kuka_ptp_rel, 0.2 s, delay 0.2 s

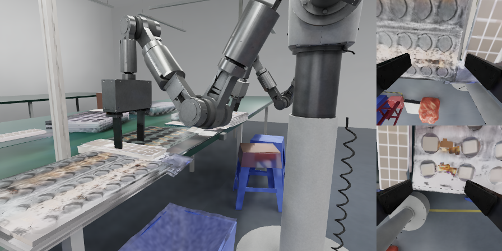R joints 122 -71 -81 -115 22 131 2, 407 -427 91, 29 1 -96, -1 -100 -2, 94. L joints -118 -88 106 -108 -11 134 -22, 480 426 96, 2 3 -100, 3 -100 -3, 94. Camera 30 966 266, 43 -88 -18, -90 -43 -1

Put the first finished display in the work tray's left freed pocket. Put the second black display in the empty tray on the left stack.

R: PTP_REL {A1 1.10, A2 -2.64, A3 -1.99, A4 -0.02, A5 -7.04, A6 0.48, A7 6.99}
R: GRIP(82.7)
L: PTP_REL {A1 -0.73, A2 -7.30, A3 1.54, A4 5.03, A5 6.62, A6 -1.69, A7 -11.40}
L: GRIP(82.5)
